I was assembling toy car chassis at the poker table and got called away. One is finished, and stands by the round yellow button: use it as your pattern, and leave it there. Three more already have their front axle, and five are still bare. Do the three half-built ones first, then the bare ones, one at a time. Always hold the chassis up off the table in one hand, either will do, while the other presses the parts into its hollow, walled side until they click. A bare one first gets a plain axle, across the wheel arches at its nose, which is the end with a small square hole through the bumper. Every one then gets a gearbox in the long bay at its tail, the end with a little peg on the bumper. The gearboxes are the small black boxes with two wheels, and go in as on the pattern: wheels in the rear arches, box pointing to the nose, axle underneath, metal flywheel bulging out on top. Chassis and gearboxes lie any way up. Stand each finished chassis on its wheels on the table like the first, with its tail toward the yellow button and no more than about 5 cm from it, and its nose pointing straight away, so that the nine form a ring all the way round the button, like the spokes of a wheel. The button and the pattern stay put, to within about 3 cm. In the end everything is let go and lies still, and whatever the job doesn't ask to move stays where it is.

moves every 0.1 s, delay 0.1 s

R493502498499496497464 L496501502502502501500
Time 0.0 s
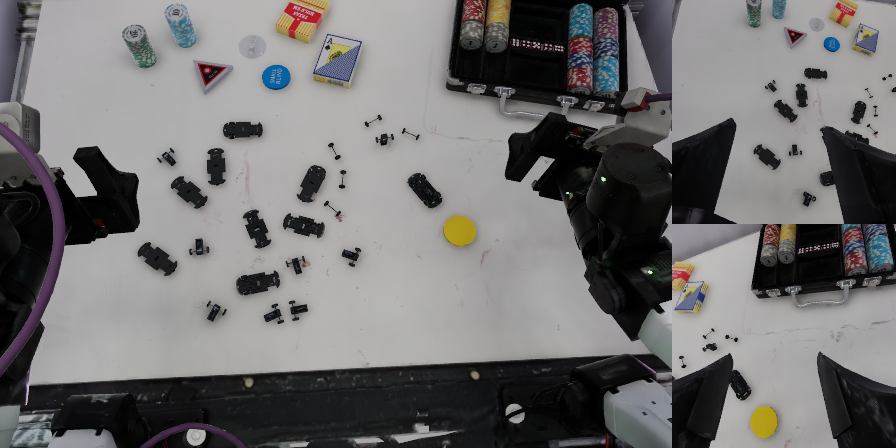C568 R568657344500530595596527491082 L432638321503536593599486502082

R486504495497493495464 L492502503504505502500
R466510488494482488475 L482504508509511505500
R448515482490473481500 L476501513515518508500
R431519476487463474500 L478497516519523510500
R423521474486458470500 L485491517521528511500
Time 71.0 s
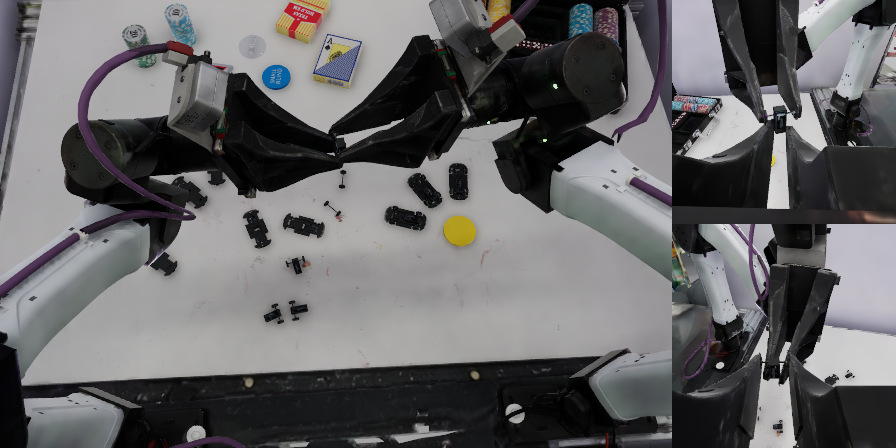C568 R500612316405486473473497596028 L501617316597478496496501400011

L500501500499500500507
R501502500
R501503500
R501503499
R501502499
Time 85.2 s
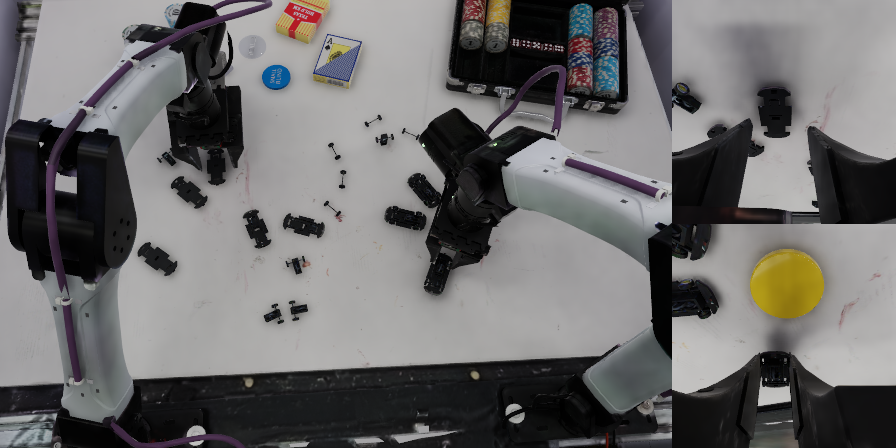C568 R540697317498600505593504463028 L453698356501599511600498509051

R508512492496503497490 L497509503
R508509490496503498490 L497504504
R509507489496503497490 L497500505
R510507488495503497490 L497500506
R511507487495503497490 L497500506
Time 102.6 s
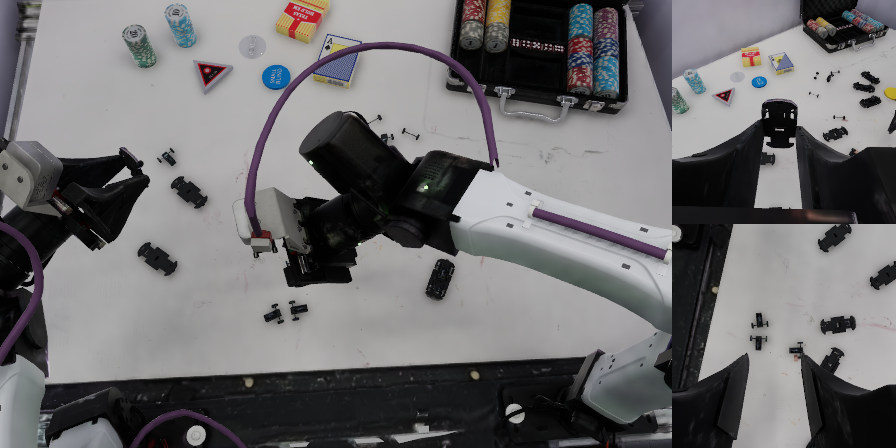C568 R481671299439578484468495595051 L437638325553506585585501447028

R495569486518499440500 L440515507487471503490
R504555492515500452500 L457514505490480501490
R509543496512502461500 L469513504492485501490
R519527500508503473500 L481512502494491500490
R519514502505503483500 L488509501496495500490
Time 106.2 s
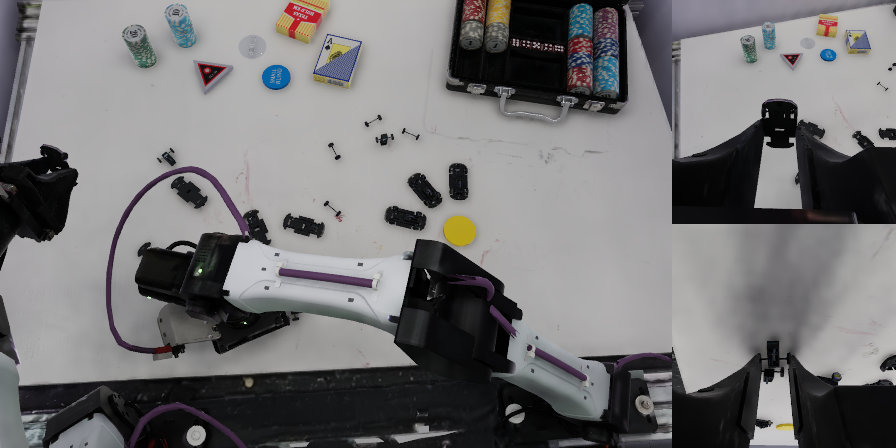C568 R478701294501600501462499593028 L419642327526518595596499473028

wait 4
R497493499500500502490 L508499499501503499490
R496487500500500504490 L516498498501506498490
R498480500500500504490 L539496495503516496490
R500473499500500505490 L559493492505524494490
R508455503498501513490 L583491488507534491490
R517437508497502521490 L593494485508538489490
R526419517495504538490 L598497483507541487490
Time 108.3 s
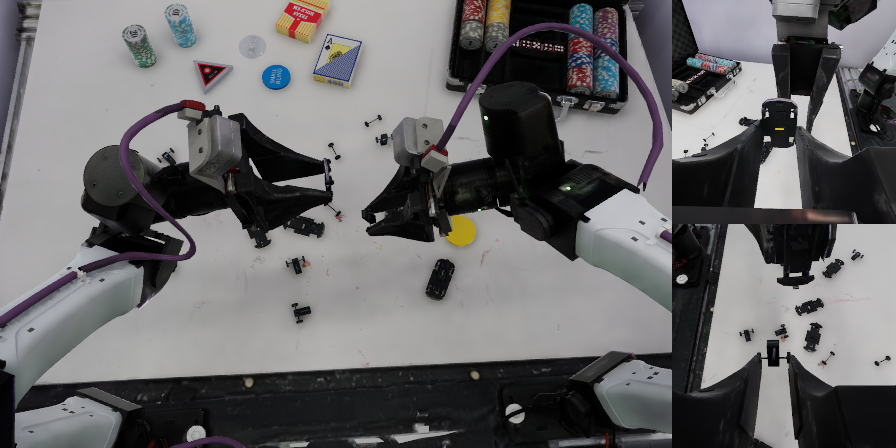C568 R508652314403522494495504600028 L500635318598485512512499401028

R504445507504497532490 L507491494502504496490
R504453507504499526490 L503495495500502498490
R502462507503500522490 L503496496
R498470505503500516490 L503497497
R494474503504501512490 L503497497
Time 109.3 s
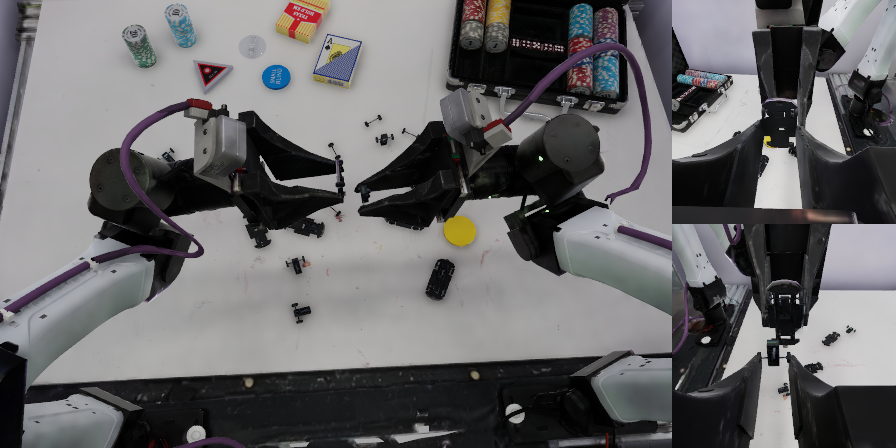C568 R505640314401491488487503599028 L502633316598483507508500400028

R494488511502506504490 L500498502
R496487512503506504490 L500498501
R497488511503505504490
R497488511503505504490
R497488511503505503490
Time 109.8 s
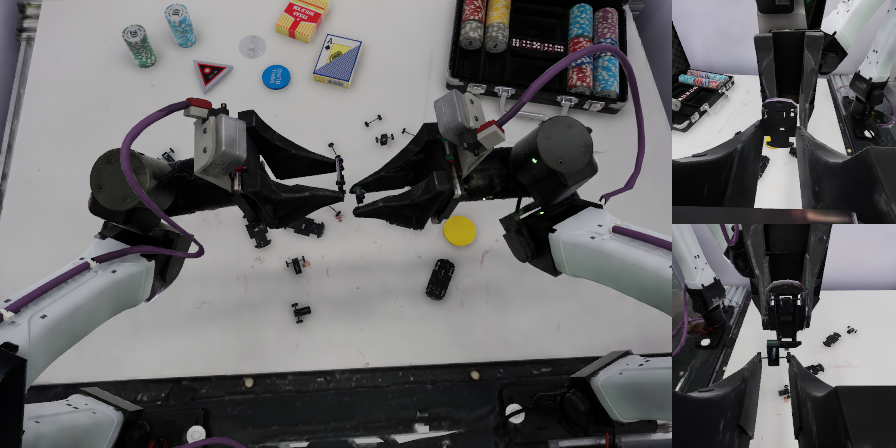C568 R505640315401490490489503599028 L502633317598482509509500400028

R497488510503504503490
R498490507502503503490
R499494503
R499498501
hold
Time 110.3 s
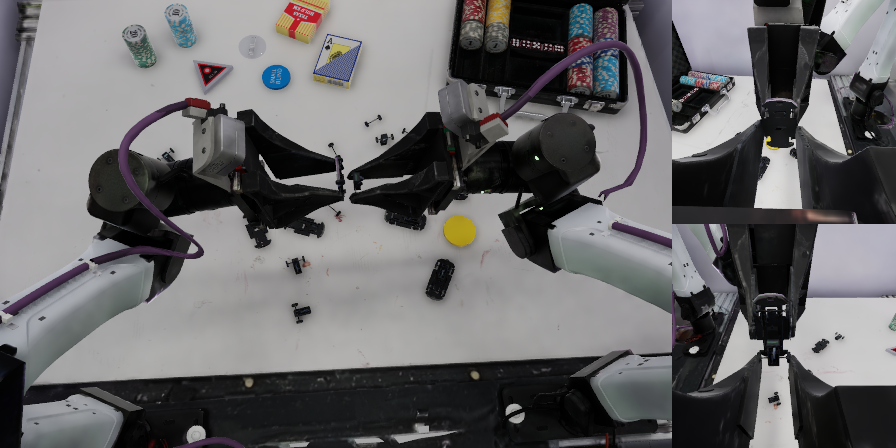C568 R504637317401487493493500600028 L502632317598482509509500400028

hold
hold
hold
hold
R498500499
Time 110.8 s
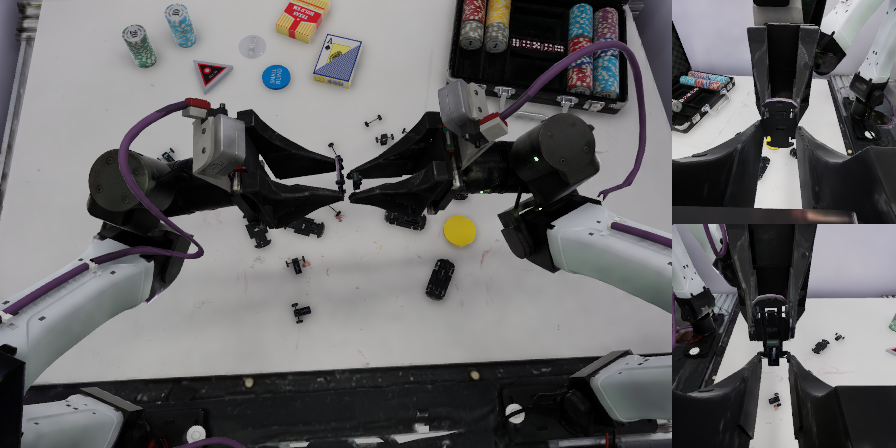C568 R504637317401487493493501600028 L502632317598482509509500400028

R496500499
R494500499
R493501500
R492501501
R490501501
R489501500
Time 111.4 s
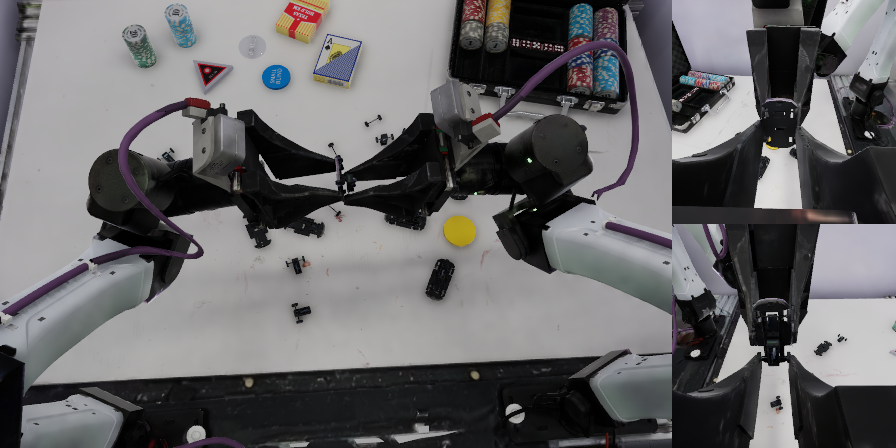C568 R502637317401487493493501600028 L502632317598482509509500400028

R488501500
R490501500
R492501499
R495500499
R495500499
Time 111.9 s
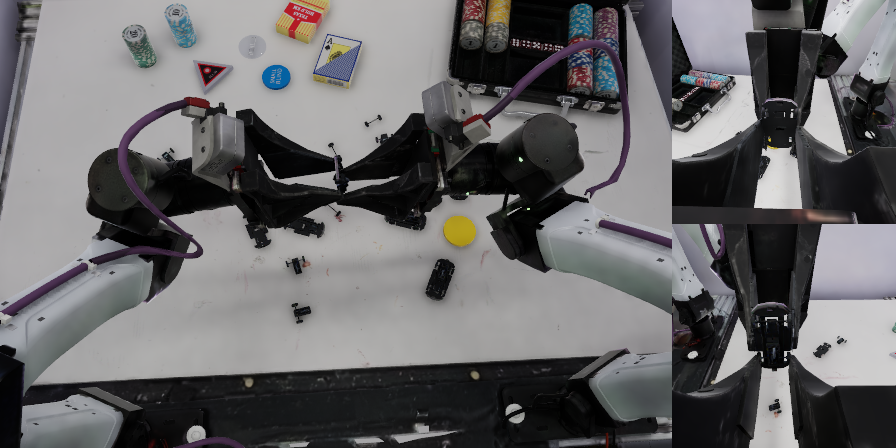C568 R500637317401487493493501600028 L501632317598482509509500400028

R495500499
R495500499
R495500499
R495500499
R495500499 L501501499501500500514
R495500499 L501501499501500500510
R495500499 L501501499501500500510
R498501501
R500501503
R500501502
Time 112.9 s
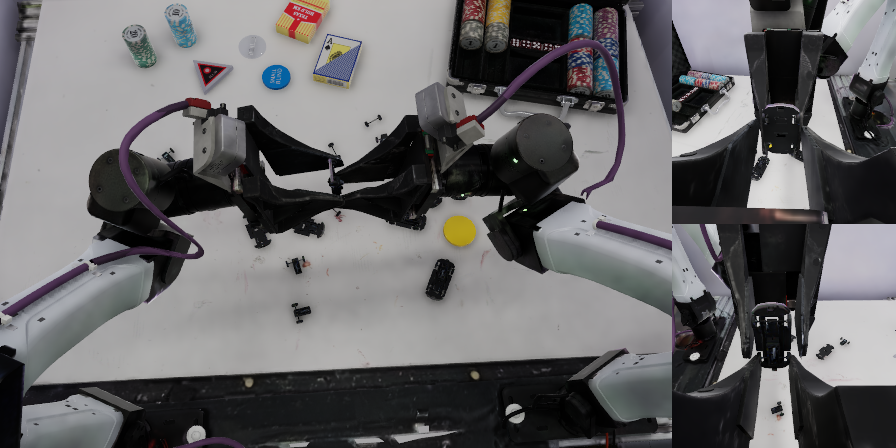C568 R498637316401487492492501600028 L502632317598482509509500400038

L499501501
hold
R509501501501500499490 L492502500
R517501501501500498490 L484503500
R525509501503498492490 L467513498501492504522
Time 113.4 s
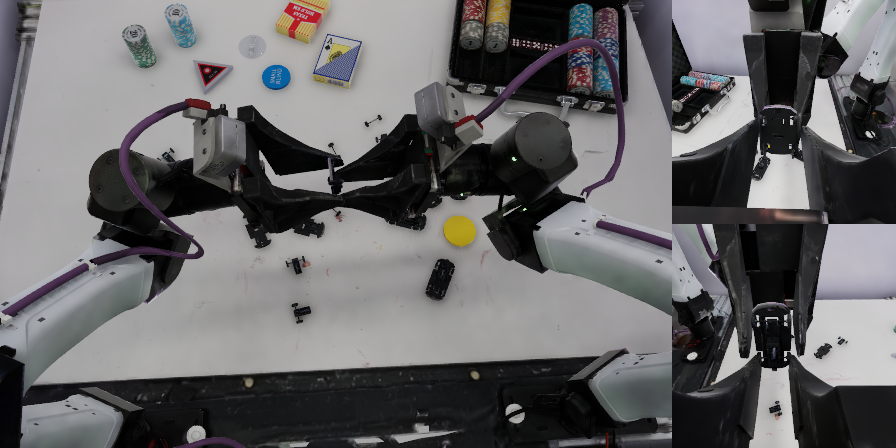C568 R499638317401488493493501600028 L501632317598482509509501400038

R531515498505496486490 L450524497503485508522
R530520493506494481490 L444534494504479515516
R526523490506492479490 L446541496506477521500
R523531489505491476490 L452553499503477530500
R523541488503491473490 L453567504499475536500
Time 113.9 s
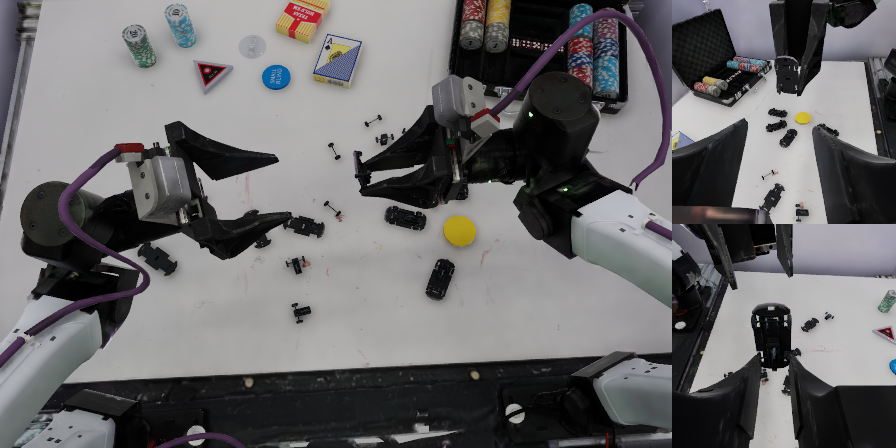C568 R508642321401510493492491599028 L481636315593494535536520409060

R529558486504489463490 L449581505496477547500
R535571486506488453490 L443585505496478555500
R543591487509487440490 L439582503496487564500
R551605485512486428490 L436581498495494570500
R554607481512484426490 L437578492491506571500
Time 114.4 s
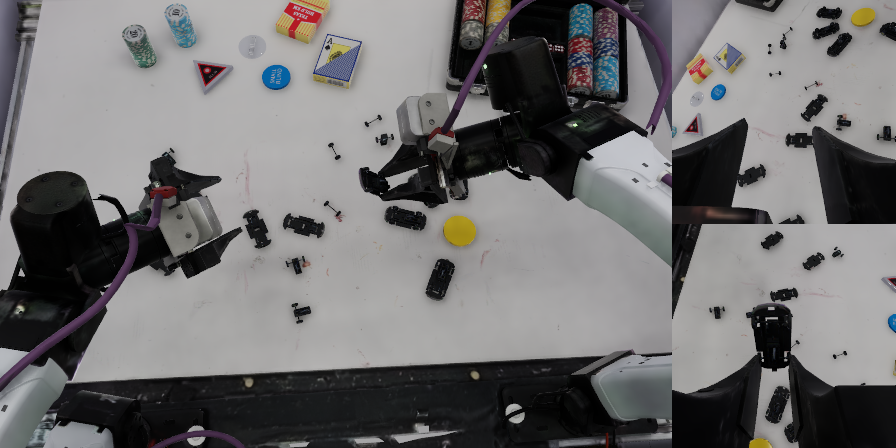C568 R516666323423563490476486596028 L462658318568547556535545418060

R555598482512485430490 L439575489488515570500
R548578492512489444490 L442569487484525566500
R540564499511493456490 L444560488482532561500
R530546500507497472490 L450550489480537552500
R522535498503499484490 L456544491478539545500
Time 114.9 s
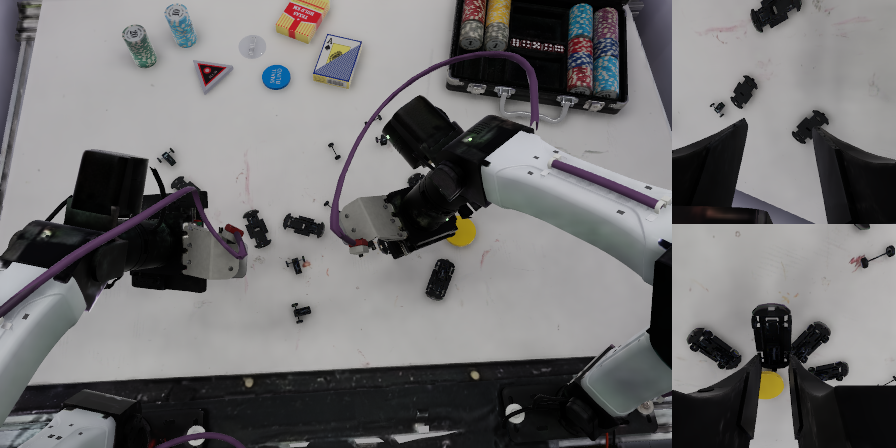C568 R528691320473596494456494590028 L444682316528592529483534407060

R513521497501500493490 L465539491478536534500
R507512496 L471535492480532526500
R504509493 L481526493485522516500
R504508491497500499490 L489520494490514509500
R504509489496500500490 L494516496494507503500
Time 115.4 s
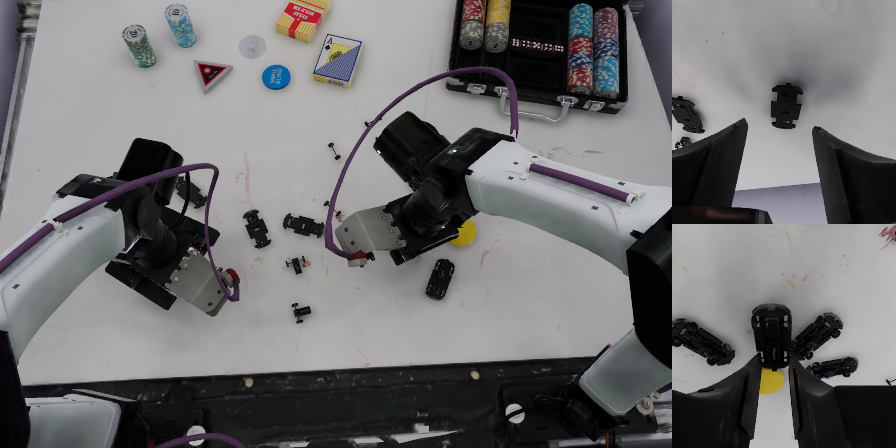C568 R530694322479598498456492589028 L435694314501600502445502416060

R504509489496500500490 L497516498496503501500
R503508489496500500490 L499518498496501500500
R501504492497500501490 L499520496496500499500
R498501496 L499517493496499499500
R497500497 L498513491495499499500
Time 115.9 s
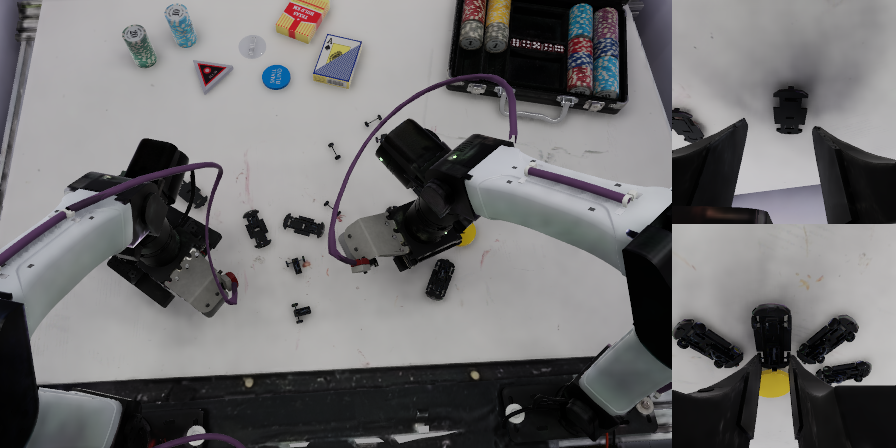C568 R532696320480598496455495589028 L435697317499600504442502419060

R499503497497500500490 L498511489495499499500
R501508496497500498490 L498511488494499499500
R502510496496501497490 L498511489494498499500
R503511496496501497490 L498511488494498499500
R502507497497501498490 L498509489495498499500
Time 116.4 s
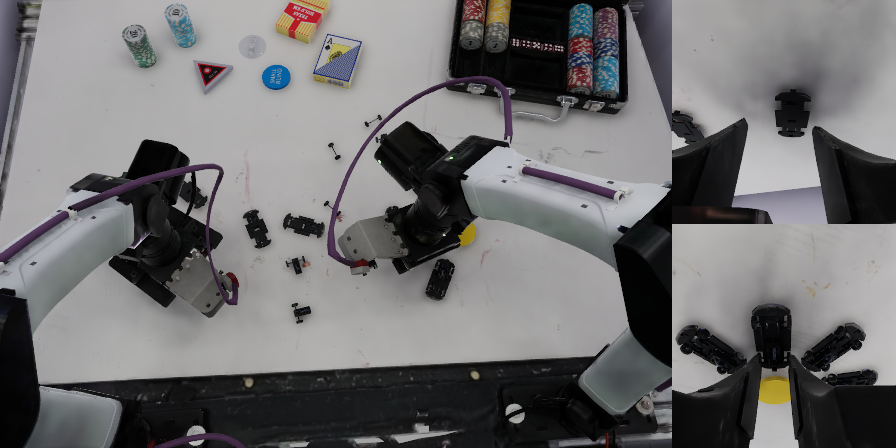C568 R532699319481598492455498589028 L434698316499600502442501419060

R501503498 L499506491496499499500
L501502495
L502501497
L502501497
L501500498
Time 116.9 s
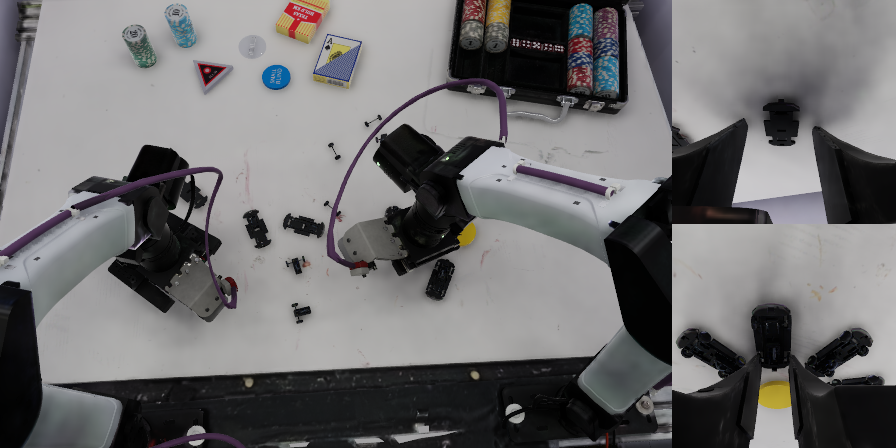C568 R532699319482598492455499589028 L434700315499600500442500418060

hold
hold
hold
hold
hold
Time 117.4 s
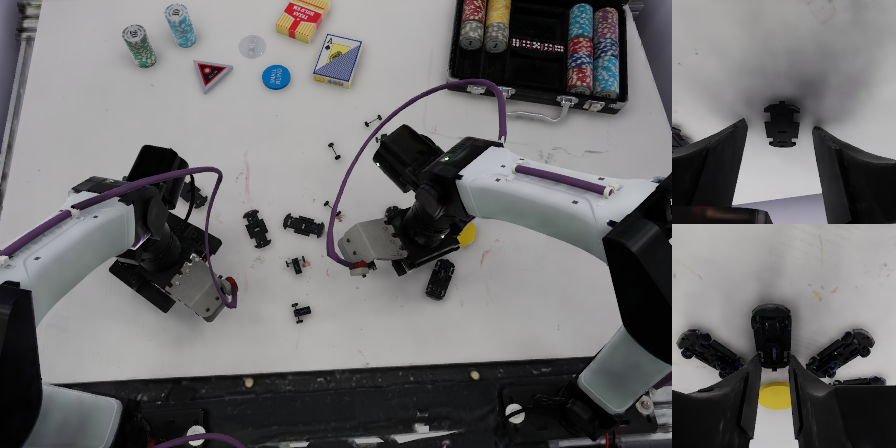C568 R532700318482598491456500590028 L434700315500600500442500418060

R500500501500500500514 L500500500500499500460
R500500501501500500510 L500500500500499500460
R500499501501499500510 L500500500500499500460
L500500500500500500473
R498490503503500502500 L500500501500500500473
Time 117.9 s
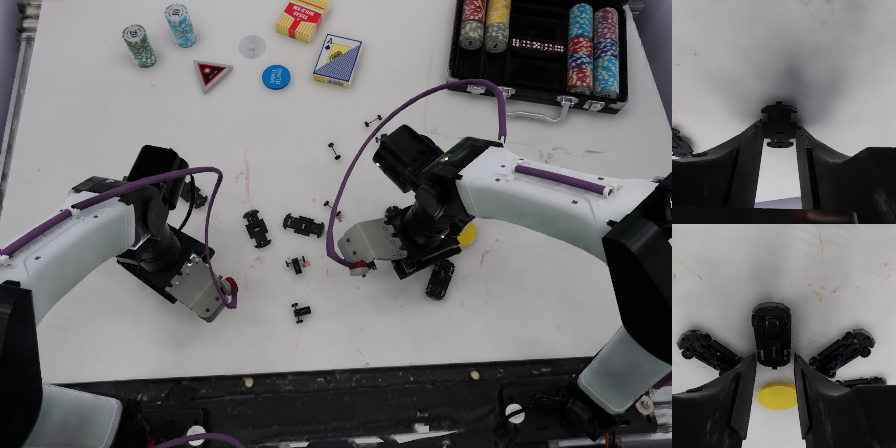C568 R532700318482598491456500590038 L434700315500600499442499418028

R496481506506500504500 L500500500500500500473
R495474506506499504500 L501494503503499499490
R495468506506499504500 L501488506506500498490
R481463512504495502520 L501480506506499498490
R467459519503490501520 L502473506506499498490
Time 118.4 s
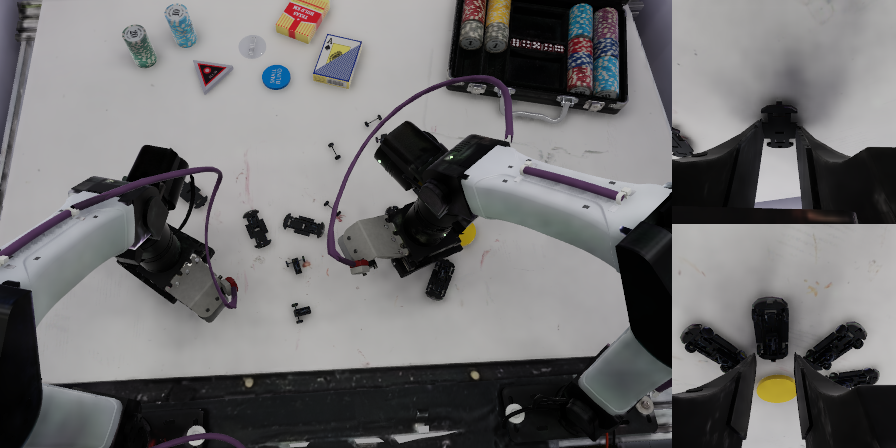C568 R531695319480598493455497589043 L434699315501600501443501418028

R448468527502483499514 L506458505508489489490
R440485528500478496500 L511444508510480480490
R443505524498476492500 L516434509513468466490
R449513521497476491500 L521432508514462457490
R464516517498481493500 L527438505512460449490
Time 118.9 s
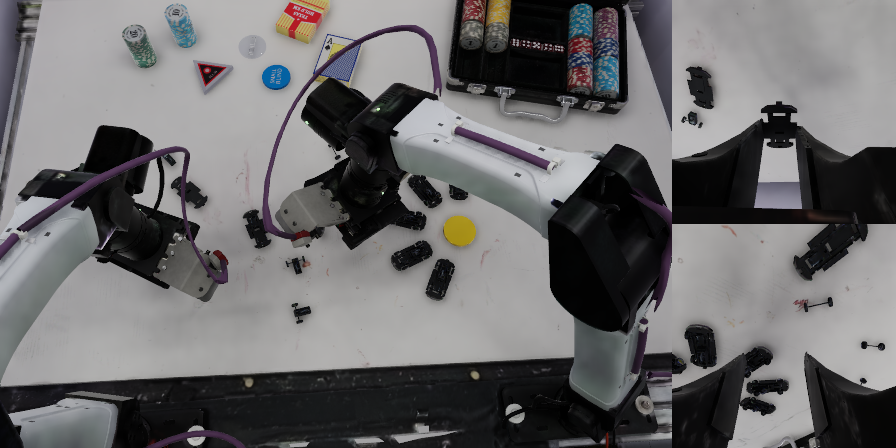C568 R505690331482598490436496577057 L435682317521596516468522408028

R475516515500484494500 L532441505510461443490
R491513508500490495500 L535441507509465439490
R498510505501493496500 L536439510510467435490
R500508504502495498500 L538440510509473434490
R499508506502496499500 L538437511510477433490
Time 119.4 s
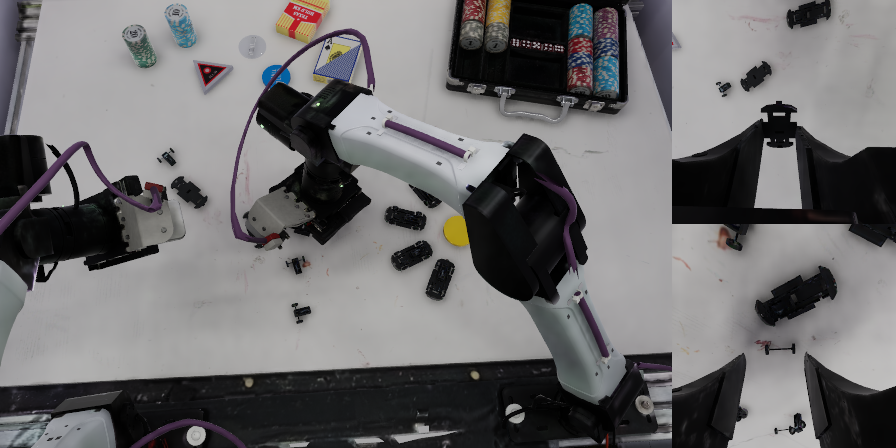C568 R498697334487598486428501569057 L442664317559564549537532413028

R499510506502497499500 L535436513510484439490
R499513506502498499500 L531436513510489446490
R499509506503498499500 L524440513510494457490
R499505506503498499500 L519445511509497466490
R500502505503498499500 L513454508509499476490
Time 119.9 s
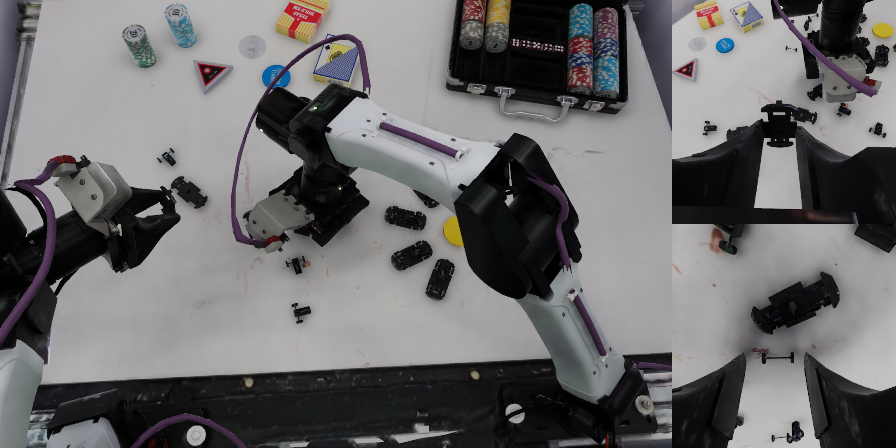C568 R497699334487598486428501569057 L451650320572517567568500427028

R501502503502498499500 L510461506509500484490
R501502503502498499500 L507470503509501491490
R501502503502498499500 L505477501509501495490
R501502503 L504483500508501498490
R501502502 L504487500508501500490
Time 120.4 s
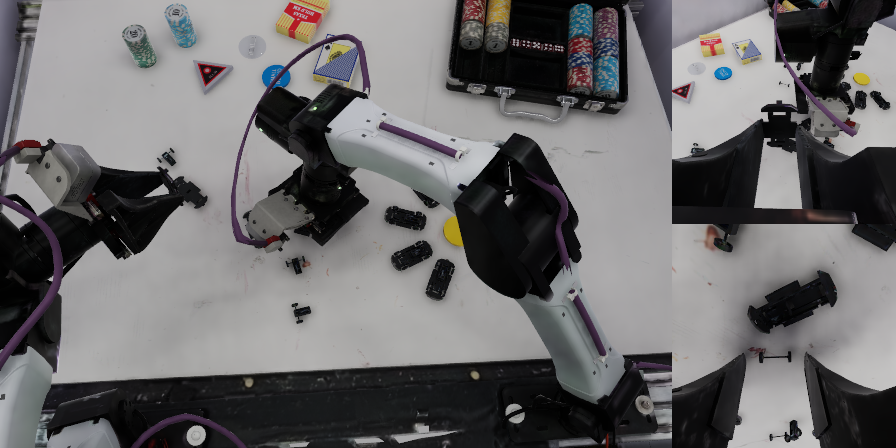C568 R498699335488598487427500568057 L452644321573508568569494428028

R501502501 L503488500507501500490
L503489500507501501490
L502490500507501501490
L502492501506501501490
L501496501504501501490
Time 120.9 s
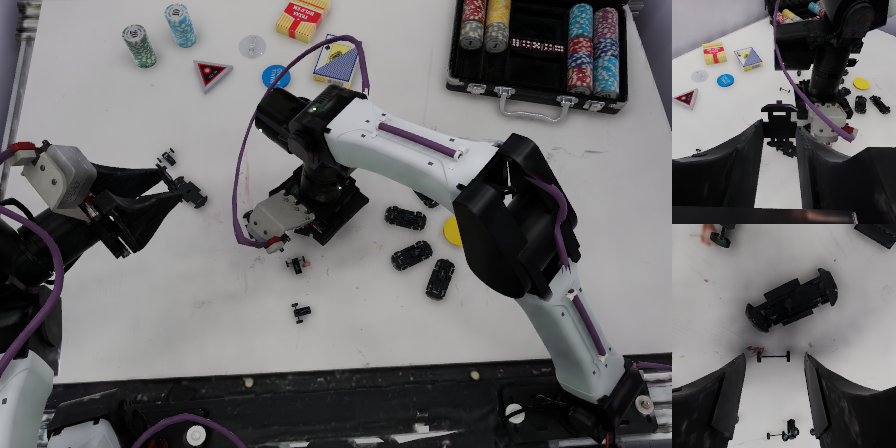C568 R498700335489599488426500567057 L453642321573504568568498427028

hold
hold
hold
L500502500
L500502500
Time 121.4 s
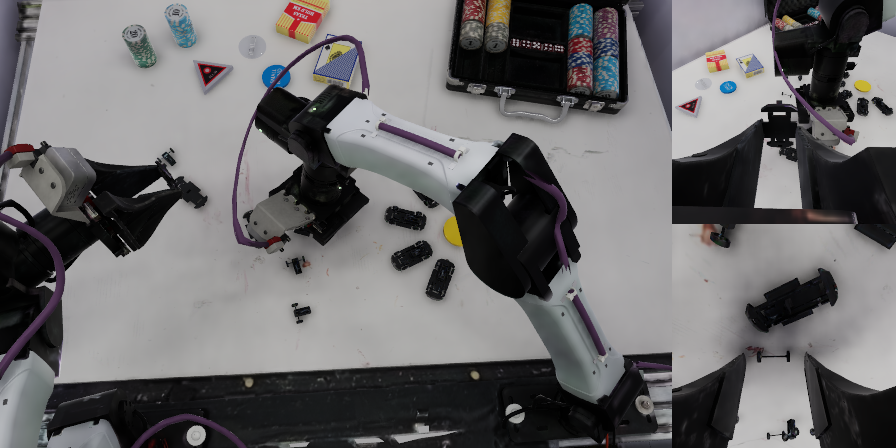C568 R498700335489599487426500567057 L453641321573503568568500427028

hold
hold
hold
hold
hold
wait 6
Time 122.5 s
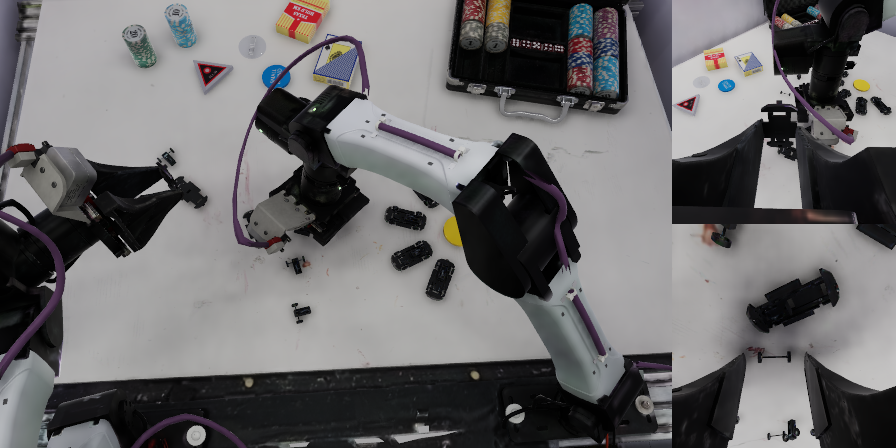C568 R498700335489599487426500567057 L453641321573504568568499427028

hold
R500500500500500500460
R500500500500500500460
R500500500500500500460
R500500500500500500474
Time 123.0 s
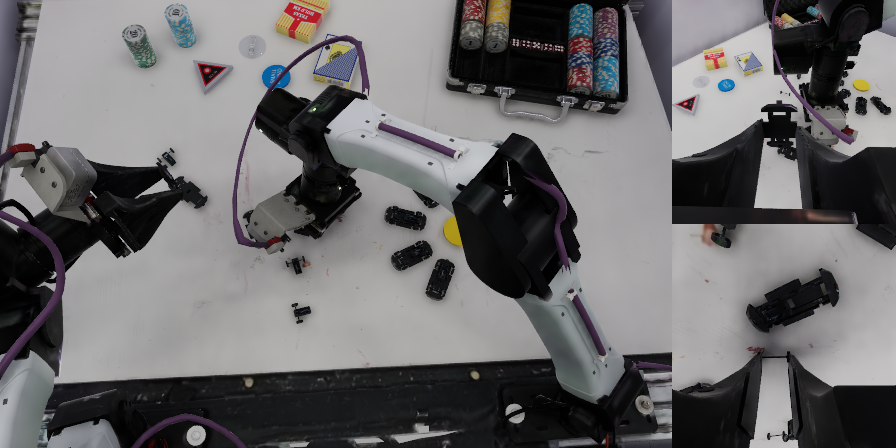C568 R498700335489599488426500567027 L453641321573504568568499427028

R500500500500500500474
R500500500500500500474
R499494501501500501490
R498488502502500502490
R499481501502500503490 L507501500500502499490
R499473500502500503490 L514502499500505499490
R504454495497505513490 L534504497502513497490
R509435489492509523490 L549505495503519495490
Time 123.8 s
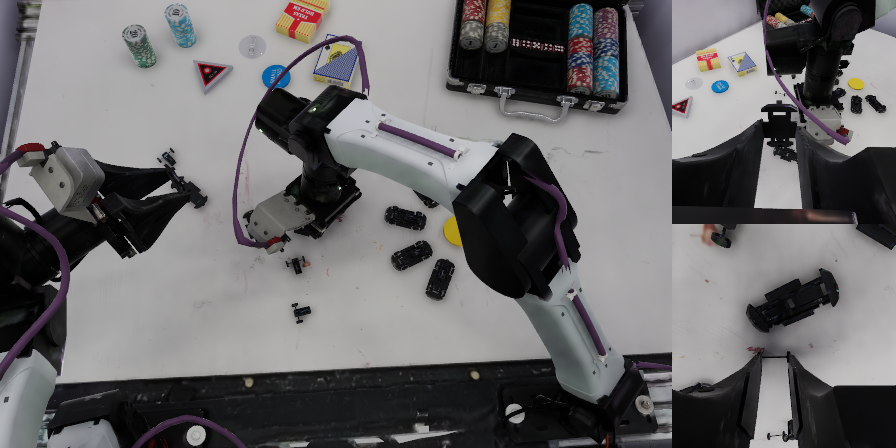C568 R498700335489598487426501567027 L458643320578504563563498422028

R514419482485516538490 L567505493505525493490
R516410482481522551490 L576501493506528492490
R514416480478525559490 L575497494508528491490
R507424478476524562490 L571492495510526490490
R498432478476522562490 L557482498512521489490
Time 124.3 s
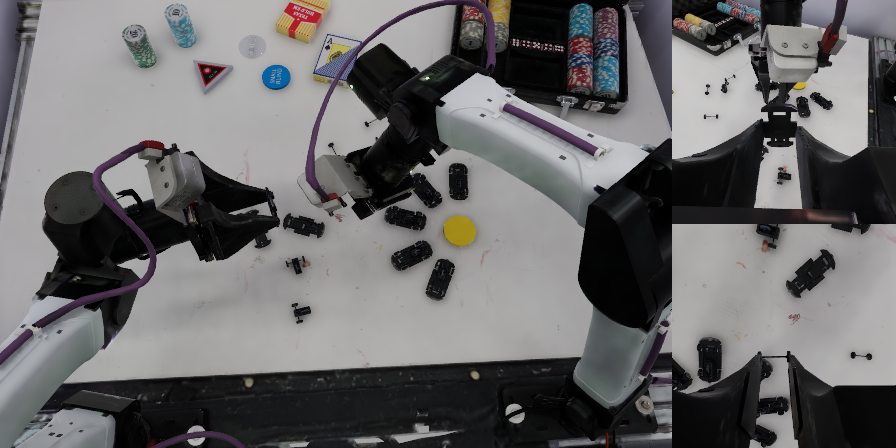C568 R511677326441577476452490587027 L487654316596501526526490404028

R493434480478520562490 L549474501513518488490
R490437485483515555490 L534468503514512489490
R490438491489511548490 L523470501512509491490
R489439500494507540490 L511474500509505493490
R492445502497506533490 L505478501507503495490
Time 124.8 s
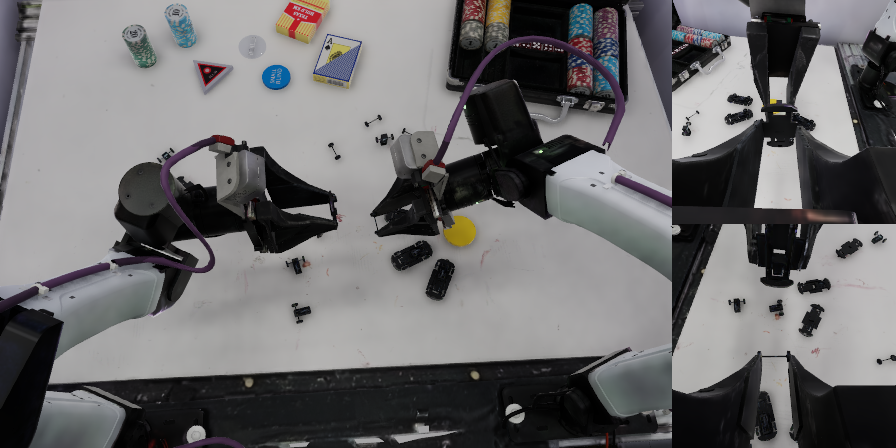C568 R511666318405528484482498598027 L501652316599492511510497401028

R495451501498505528490 L503483502505502496490
R498453500499505525490 L502485502503502497490
R497455500501505522490 L502486502503501497490
R497457500503504520490 L502486502502501497490
R494465501504503516490 L502489502502501498490
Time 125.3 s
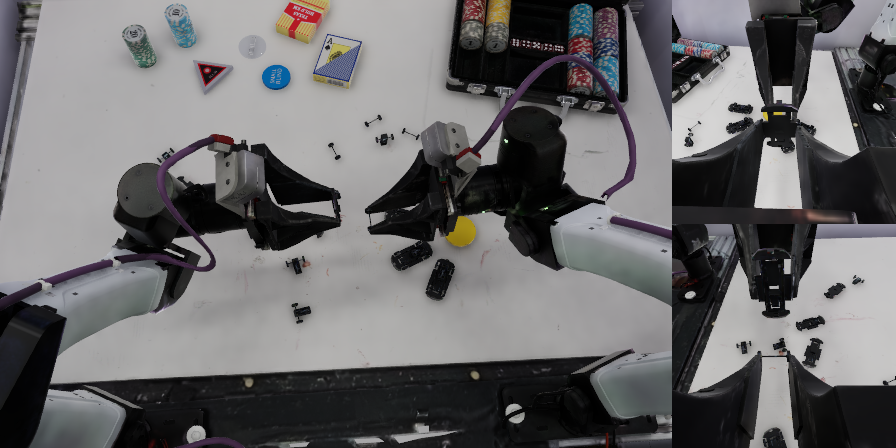C568 R510659316401504489489505599027 L501649316599490509509499400028

R491473503504503511490 L501493501
R489479504504503508490 L500497500
R486484503504503505490
R487489505504503504490
R488491507503504503490
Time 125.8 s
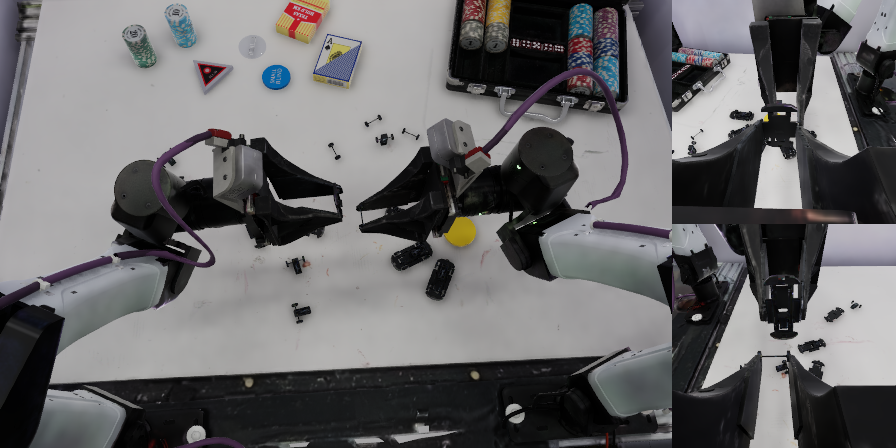C568 R506655314401497488488504599027 L502647316599489508508500400028

R492490510504504503490
R495489511504505503490
R497487511504504503490
R497487510505504503490
R497487510505504503490
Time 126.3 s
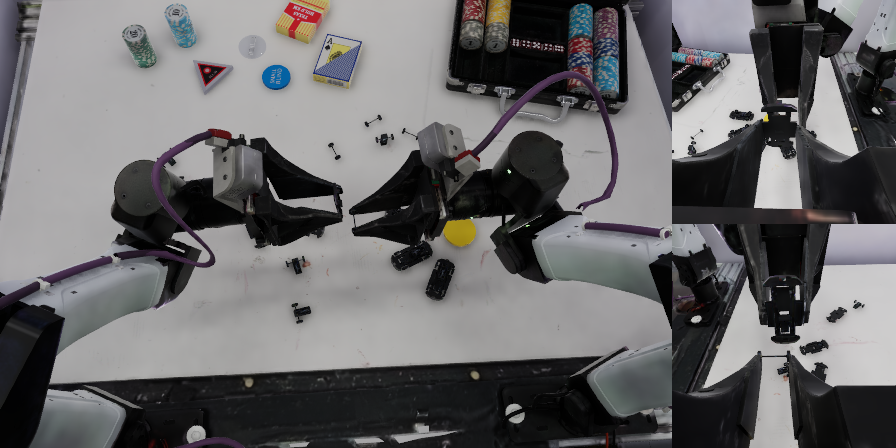C568 R505656314401497489489504599028 L502647316599489508508500400028

R497487510505504503490
R497487509504503503490
R498488507504502503490
R499491504503501502490
R500496501
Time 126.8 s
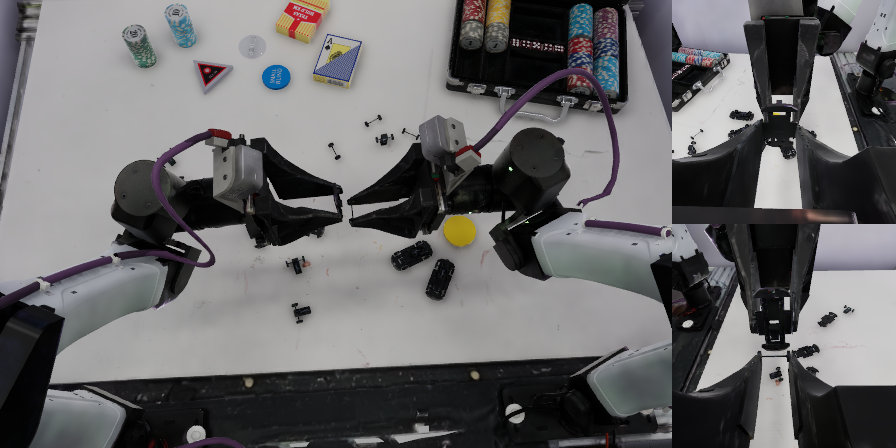C568 R504653317400495492492500600028 L502647316599489508508500400028

hold
hold
hold
R498499499
R496498499
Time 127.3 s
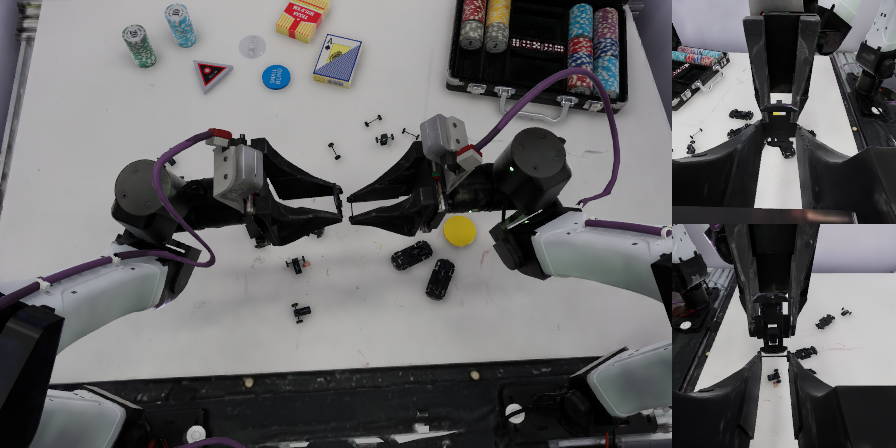C568 R504653317400495492492500600028 L502648316599489508508500400028

R494499499
R492500499
R492502500
R490503501
R490503500
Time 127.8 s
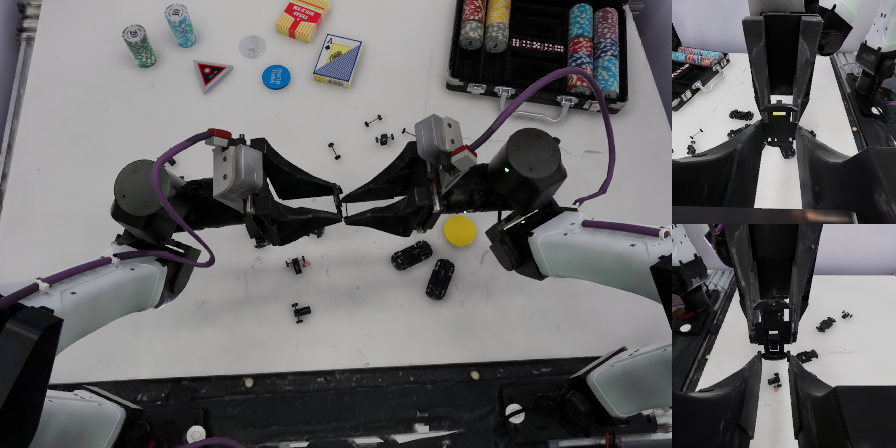C568 R502652317400495492492501600028 L502647316599489508508500400028

R490503500
R493503500
R494502500
R496502500
R496502500
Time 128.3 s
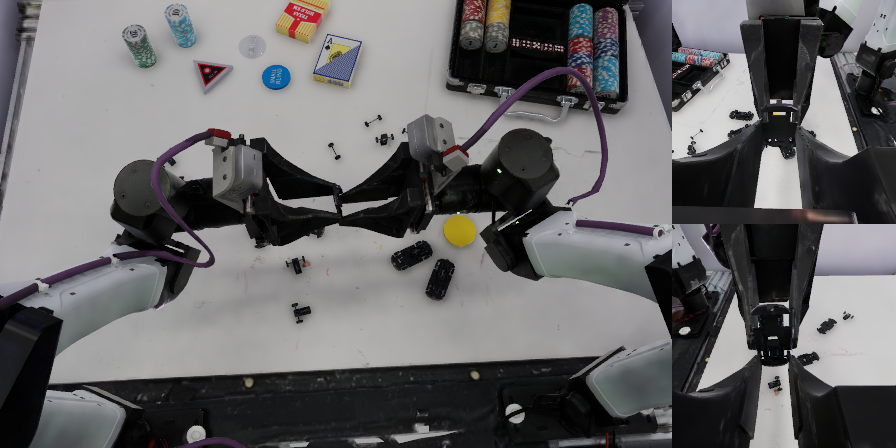C568 R500652316400495492492501600028 L501647316599489508508500400028

R496502500
R496502500
R496502500
R497502500
R497502499 L501501499
R498502499 L502501499
R498502499 L502501499
R498502499500499500514 L502501499
R498502499500499500511 L502501499
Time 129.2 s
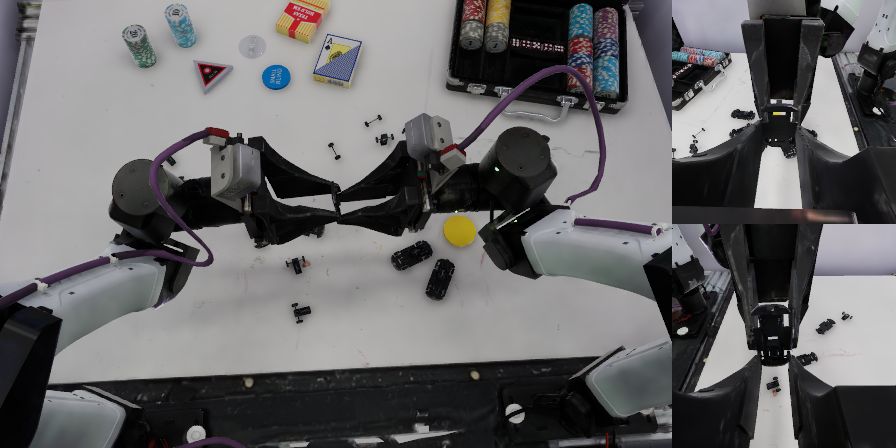C568 R500652317400495493493501600028 L501647317599489508508500400028

R498502498500499500510 L502501499
R501502500 L501501499
R504502502
R504502502
R504502501
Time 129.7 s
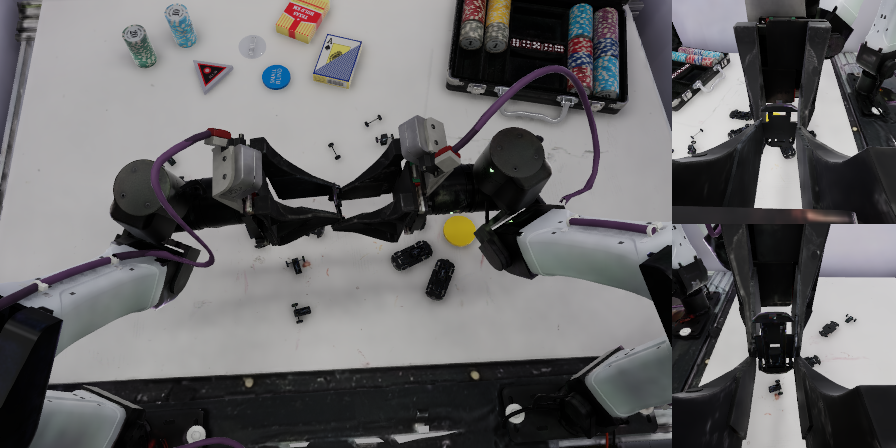C568 R498652316401495491491500600038 L501647316599489508508500400028

R503503500
R510502500 L493502500500499500490
R518502500500500498500 L485502500
R520507496500499493500 L464501501499491501490
R518511489500498488500 L445498503498484502490
R508517481501496481500 L426491505498474504490
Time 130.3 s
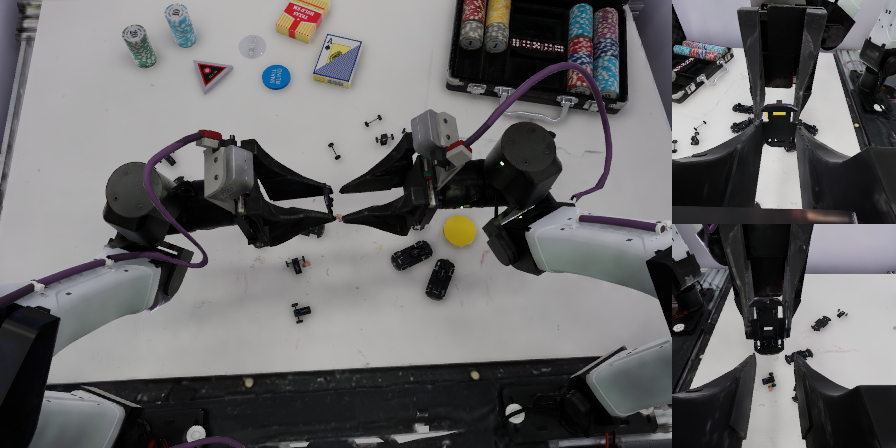C568 R503653319400498494494499600038 L494649318598491516516498401028

R500524477501495475500 L418486508498468506490
R487539472502494462518 L413492511494463508490
R477553465502494452518 L412503514489460508490
R470570456503495439514 L416513515484460507490
R467583452505495429500 L421516516482461506490
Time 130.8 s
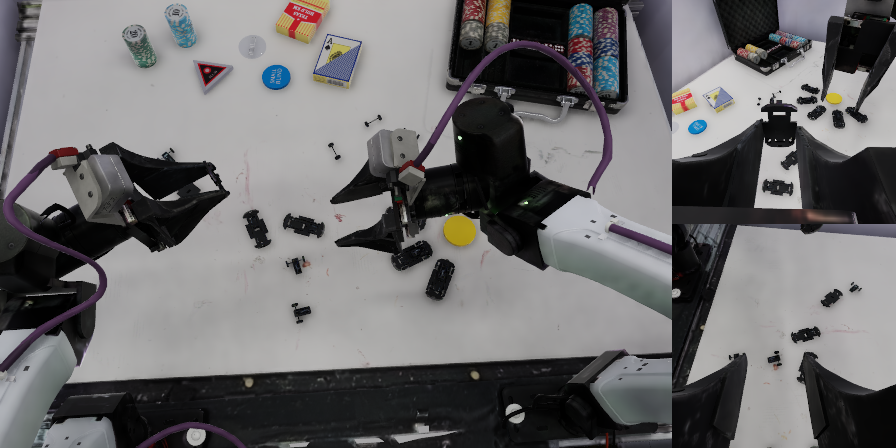C568 R491661308409539488484494599056 L457640322577497564564503423028

R474592456506497426500 L433511514485466505490
R487592465507500428500 L443504512489471505490
R505577478507502441500 L460502507493479504490
R510557486507503455500 L471500505495485503490
R517535493505503471500 L483498502498491502490
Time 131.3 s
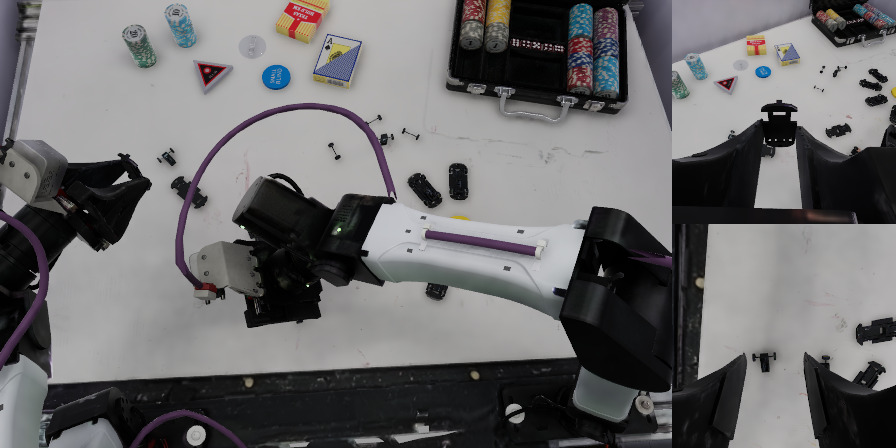C568 R478691295454588489474499597056 L440643325554509584584497446028

R516519495503503483500 L490494501501495502490
R512511497501503491500 L494491501502497502490
R506510497500502495500 L495490501503498502490
R503512495498501496500 L496489501503499502490
R502514494498500497500 L496489501504499502490
